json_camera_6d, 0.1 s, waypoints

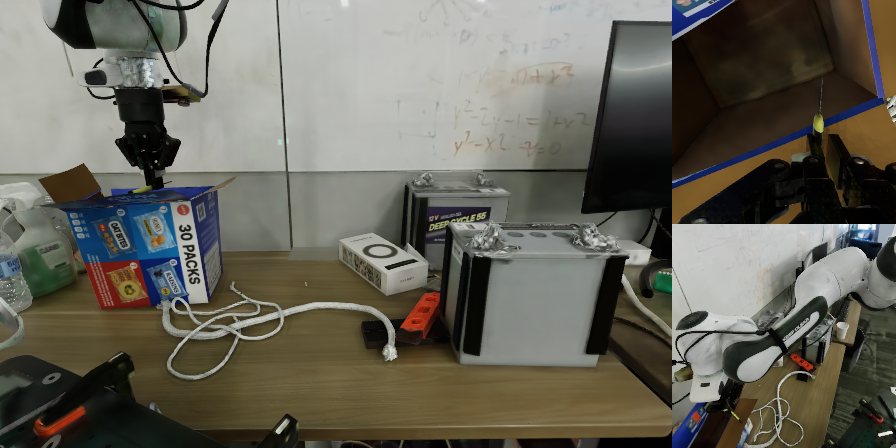R -351 -81 700, 1 94 33, 95 9 -29, 12. Camera 424, -2 -94 -33
{"arm": {"position": [-0.351, -0.081, 0.700], "rotation": [0.299, -0.315, 0.901, 0.954, 0.089, -0.286], "gripper": 0.012}}

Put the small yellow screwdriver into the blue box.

{"arm": {"position": [-0.349, -0.079, 0.700], "rotation": [0.302, -0.319, 0.898, 0.953, 0.086, -0.290], "gripper": 0.000}}
